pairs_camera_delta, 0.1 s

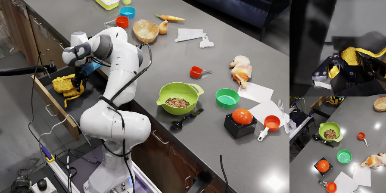R -368 -47 1876, -6 82 57, -53 46 -71, 47. Camera 1138, 0 -74 -68

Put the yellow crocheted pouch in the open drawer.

position x=+0 y=-9 z=+11 rotation rx=+1.4 ry=+0.2 rz=+0.5 grip=-40
